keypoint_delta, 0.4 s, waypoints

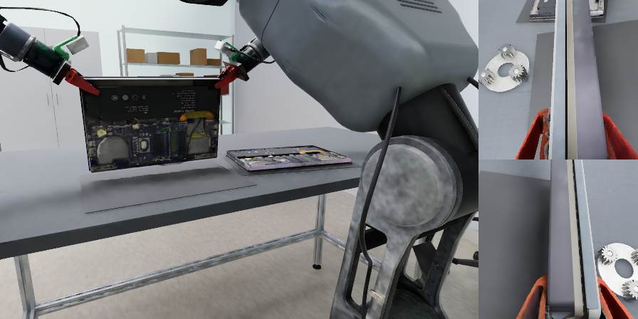R -62 1 919, -77 59 -25, -43 -19 88, 23. L -350 13 774, 68 56 47, 45 18 -88, 22. Camera 254, 0 23 97, 100 0 0

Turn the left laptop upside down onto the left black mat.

R509496477498493498510503471 L509490475499495503512505478
